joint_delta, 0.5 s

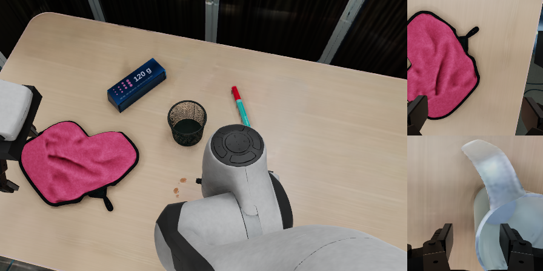R joints 10 -2 18 -157 5 152 68, 344 -70 85, -5 1 -100, -100 1 5, 44. L joints 1 -41 1 -153 0 111 44, 328 258 306, -1 -1 -100, -100 -4 1, 85. Camera 178 -59 822, 42 7 -91, 15 -99 0

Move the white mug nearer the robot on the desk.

R497496499498486499502456
